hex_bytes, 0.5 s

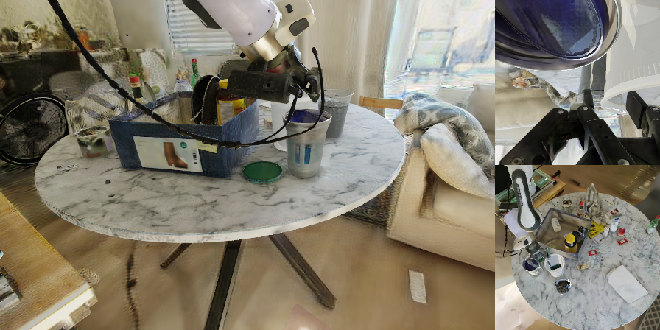R 128 140 605, 54 68 50, -68 0 73, 40. Camera 280, -2 46 89, 100 5 0

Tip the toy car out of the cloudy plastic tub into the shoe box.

82280181B8008008008BE
